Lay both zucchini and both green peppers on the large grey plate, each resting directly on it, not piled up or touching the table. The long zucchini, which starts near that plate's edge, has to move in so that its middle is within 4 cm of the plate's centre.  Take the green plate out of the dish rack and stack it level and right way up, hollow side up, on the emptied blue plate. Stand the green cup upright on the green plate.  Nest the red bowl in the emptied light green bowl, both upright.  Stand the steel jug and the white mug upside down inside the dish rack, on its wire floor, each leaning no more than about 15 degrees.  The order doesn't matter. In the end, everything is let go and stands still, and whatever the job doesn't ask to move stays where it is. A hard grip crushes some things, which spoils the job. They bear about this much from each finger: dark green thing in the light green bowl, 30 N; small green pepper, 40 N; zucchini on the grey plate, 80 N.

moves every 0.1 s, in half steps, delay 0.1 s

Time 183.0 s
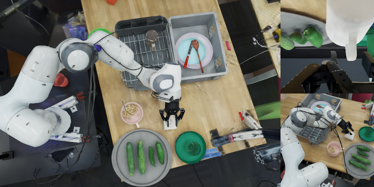C581 R544755244506551414600500508033e439658311

R501512503504500500467
R502508501503500499477
R503506499503500499487
R503506499503500499494
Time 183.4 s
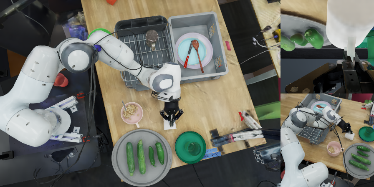C581 R543755244506552415600501508006e439658311

R503506499503500499494
R503506499503500499494
R502506501
R500506500
R500506500
R499506502
R499482502
R500458500
R499442502
R496426500
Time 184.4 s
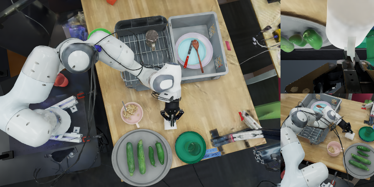C581 R545754244507553415600499508006e439657311

R491434499
R485446498
R479460496496500507494
R477466495496498507494
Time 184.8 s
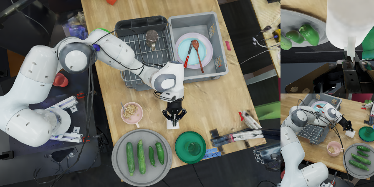C581 R546750245508554416600497507006e439654310

R477468495495498508494
R481470497494498506494
R486476500
R491484499
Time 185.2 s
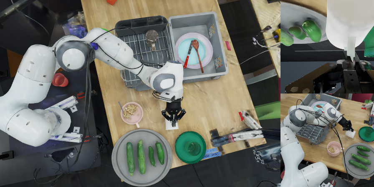C581 R545748244507554416600499508006e438653311

R495490497
R500496496
R502498497
R504500498
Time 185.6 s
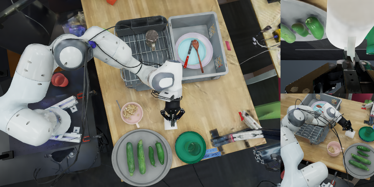C581 R543746244507553415600500508006e436651312

R506500499
R504500500
R504502500
R504502500
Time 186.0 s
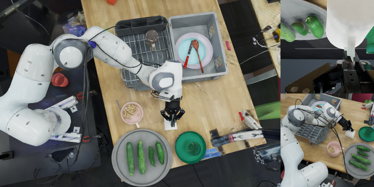C581 R543746244507552415600501508006e436651312

R504502500
R504502500
R504502500
R500474507504502500494
R498446515507502500494
R483408546521500501494
R465380575530498505494
R439376608545498507494
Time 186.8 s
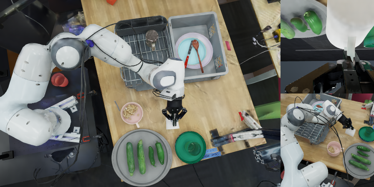C581 R545738246507555417600499508006e435646311

R416384629556498512494
R397416648567498514494
R388444661576496515494
R384472668580496515494e422350399
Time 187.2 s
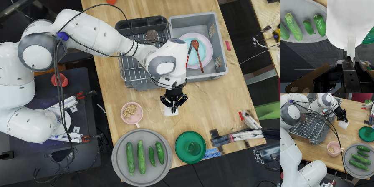C581 R537718268507575434600499509006e423623305

R382488674581496514494e433368389
R382502679583496515494
R383508684586494514494
R388512685587494512494
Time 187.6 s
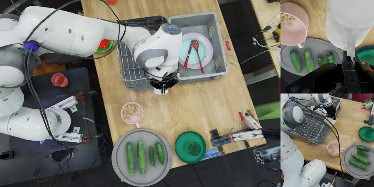C581 R523715292502594465599502510006e415606292

R392516685586494510494
R395522680583496510494
R397528677580496508494
R406546667577498506494
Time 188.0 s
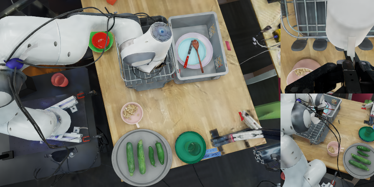C581 R508716321496600506599503514006e411599282

R412560657572500506494
R425588637565502506494
R435612617557502503494
R455636590545504500494
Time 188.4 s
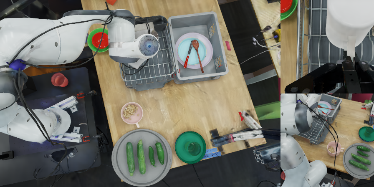C581 R494724347489590542598503518006e411600283

R469656571534506498494
R488646537520506498494e559568571
R504628517509506496494e553562558
R519586503502508497494
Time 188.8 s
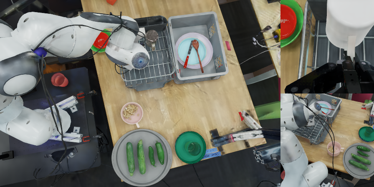C581 R487742357487582556598502520006e416606290

R525552497500508496494
R524532496499510494494
R518524495499510494494
R514524492498508496494
